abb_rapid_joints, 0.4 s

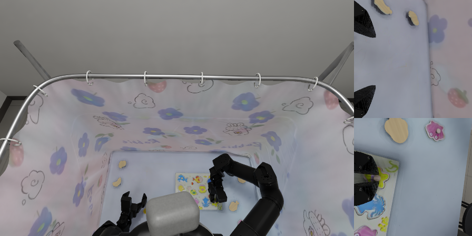R joints -78 -46 118 -88 23 -55 59, 210 -259 26, -46 -9 -88, -18 98 0, 12. L joints 61 37 -1 -143 32 20 26, 251 230 88, 76 -8 -64, -10 -99 0, 88. Camera 77 -24 1343, 49 1 -87, 1 -100 0
T_ROB_R: MoveAbsJ [-77.6,-46.4,118.2,-88.3,22.6,-55.3,59.2], vmax, fine, tool0;
T_ROB_R: g_MoveTo 11.7;
T_ROB_L: MoveAbsJ [60.6,36.8,-1.2,-142.9,31.8,19.7,26.3], vmax, fine, tool0;
T_ROB_L: g_MoveTo 87.8;

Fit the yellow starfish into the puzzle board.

T_ROB_R: MoveAbsJ [-76.7,-46.1,118.2,-88.4,23.1,-54.4,59.0], vmax, fine, tool0;
T_ROB_R: g_MoveTo 0.0;
T_ROB_L: g_MoveTo 87.9;
